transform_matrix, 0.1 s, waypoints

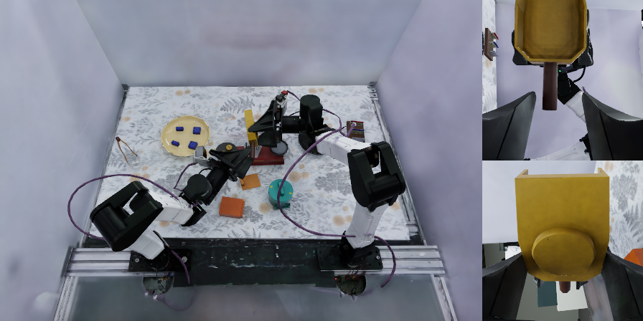R 348 -5 226, 11 99 -12, 6 -13 -99, 78. L 271 18 226, 81 -57 15, -7 16 98, 53. Camera -174 26 968, 50 1 -87, -1 -100 -2
right matrix: 0.992 0.063 0.107 0.348 -0.099 -0.127 0.987 -0.005 0.076 -0.990 -0.120 0.226; gripper: 0.078
left matrix: 0.587 -0.072 0.806 0.271 0.804 0.165 -0.571 0.018 -0.092 0.984 0.154 0.226; gripper: 0.053

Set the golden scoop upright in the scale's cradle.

right matrix: 0.992 0.065 0.110 0.349 -0.100 -0.139 0.985 -0.006 0.079 -0.988 -0.132 0.225; gripper: 0.037
left matrix: 0.578 -0.079 0.812 0.285 0.812 0.150 -0.563 0.013 -0.078 0.986 0.151 0.226
